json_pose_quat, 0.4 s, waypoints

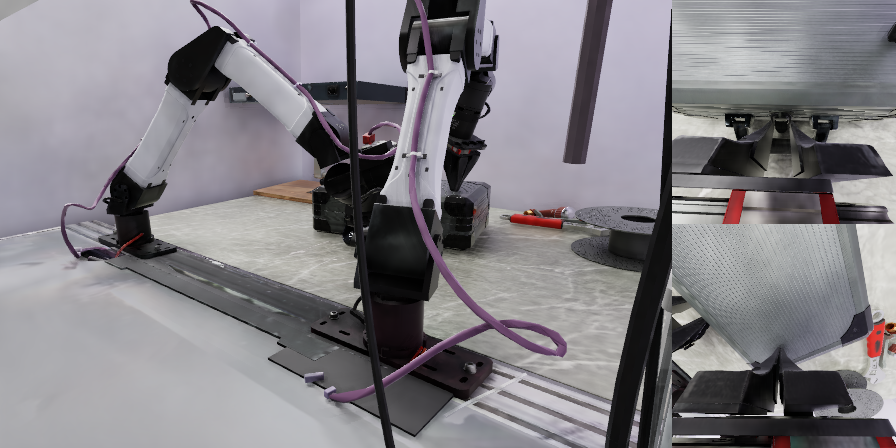R 424 -155 116, 9 38 -92, 96 -28 -2, 0. L 307 -64 40, 89 20 -42, 23 -97 1, 27. Camera -373 -551 264, 73 64 -26, 66 -75 -1
{"right": {"position": [0.424, -0.155, 0.116], "rotation": [0.124, -0.785, -0.587, -0.153], "gripper": 0.000}, "left": {"position": [0.307, -0.064, 0.040], "rotation": [0.059, -0.837, -0.097, -0.536], "gripper": 0.027}}

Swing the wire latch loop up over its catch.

{"right": {"position": [0.422, -0.156, 0.110], "rotation": [0.121, -0.787, -0.587, -0.144], "gripper": 0.001}, "left": {"position": [0.318, -0.061, 0.033], "rotation": [0.059, -0.835, -0.101, -0.538], "gripper": 0.023}}
